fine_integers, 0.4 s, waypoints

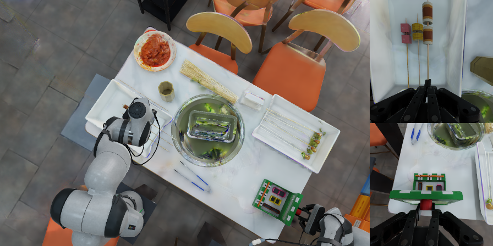R 419 -423 187, -3 42 -91, 100 9 1, 27. L 420 403 101, 1 0 -100, 100 -4 1, 2. Camera 352 144 1475, 12 8 -99, 52 -85 0
41934,-42332,18682,-18860,-20611,-4280,2746,42049,40264,10050,22574,21754,67,233

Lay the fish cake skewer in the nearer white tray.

42145,-41935,18486,-18996,-20497,-4290,2572,42712,40759,9289,22647,22046,214,0
